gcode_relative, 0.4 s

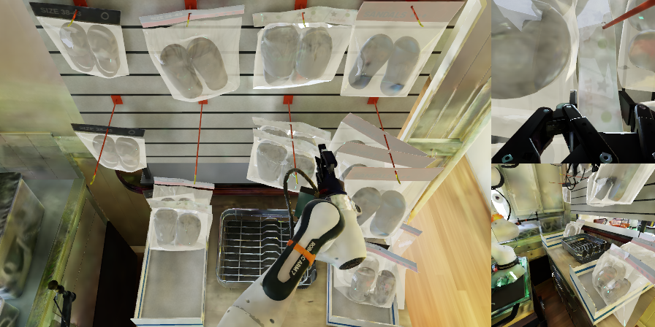R 658 -201 652, 99 15 0, 0 -2 100, 46. Camera -16 2 1504, 59 2 -80, 3 -100 0

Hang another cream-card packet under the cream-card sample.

G91 G1 X-0.1 Y0.1 Z-0.5 A0.0 B0.0 C0.0 S6.3
